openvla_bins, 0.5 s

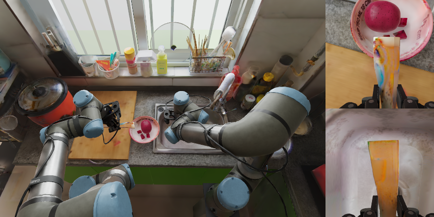R 104 124 1135, 3 56 82, -4 -82 57, 28. L -248 97 1004, 28 45 85, 27 81 -52, 25. Camera 1187, -2 -56 -83

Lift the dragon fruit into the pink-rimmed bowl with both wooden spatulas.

138 168 183 128 105 157 0 128 128 128 128 128 128 2
